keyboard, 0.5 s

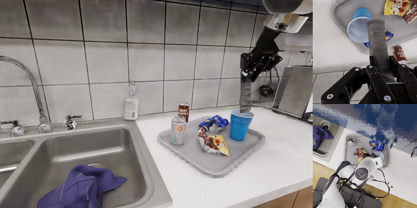R 331 73 545, -7 90 44, -99 0 -16, 30. Camera 473, 0 31 95, 100 -2 0

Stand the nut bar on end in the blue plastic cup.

> d16 r1 w21 i1 e1 x30
